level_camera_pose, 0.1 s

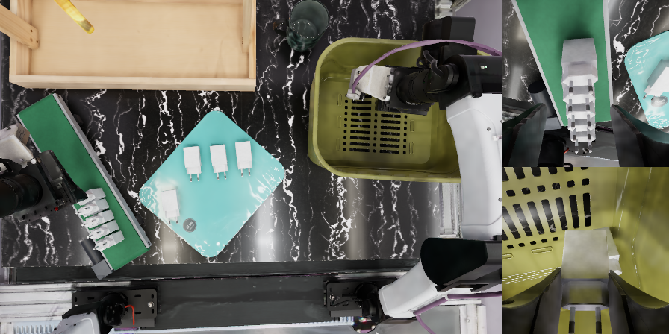R 363 621 167, 7 98 18, 9 -18 98, 36. L -340 584 -55, -1 99 12, 92 -4 40, 56. Camera 741, 4 100 1, 100 -4 0
R591655292507598518509482598036 L415646236499599512592496540056

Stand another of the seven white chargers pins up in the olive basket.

R596660293509599512505488599025
